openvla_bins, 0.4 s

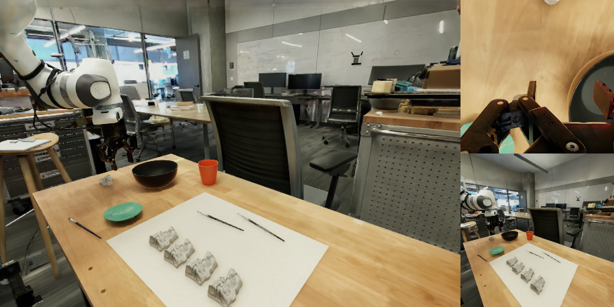R -381 38 810, 3 91 41, 49 -37 79, 60. Camera 387, -2 -95 -31

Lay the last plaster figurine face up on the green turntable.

85 129 152 132 163 156 180
